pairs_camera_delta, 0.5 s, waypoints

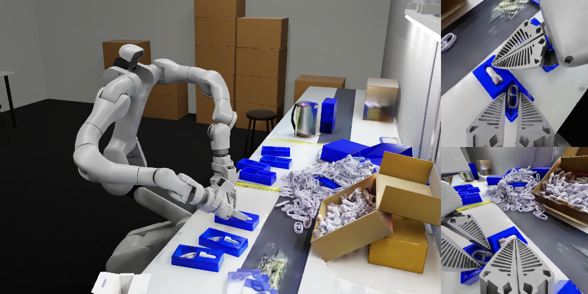R 93 273 1556, 66 41 63, 57 28 -77, 0. L 27 271 1622, 10 99 11, -92 13 -36, 33. Base. Camera 836, 0 -94 -34

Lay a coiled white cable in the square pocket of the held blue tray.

R: position x=+4 y=-12 z=-10 rotation rx=-0.3 ry=+0.2 rz=+0.5 grip=+1 | L: position x=+31 y=-60 z=+22 rotation rx=+0.0 ry=-4.3 rz=-1.9 grip=+5 | base forward=+0 left=+0 turn_left=+0.0
